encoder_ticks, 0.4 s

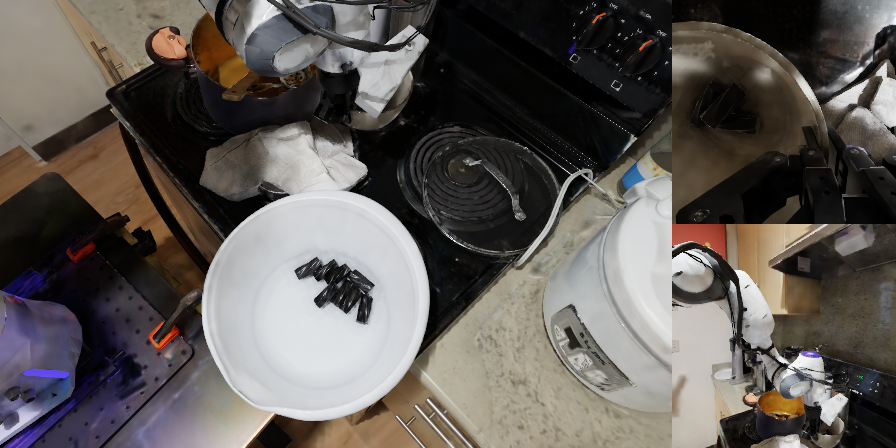R joints -7 24 -2 -125 9 159 -115, 596 -89 63, 19 2 -98, -98 -11 -19, 7. Camera 187 -409 660, 35 29 -89, 65 -76 0
1974,2324,2020,625,2153,3852,740,7

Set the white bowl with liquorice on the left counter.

1936,2308,2021,620,2161,3838,695,0
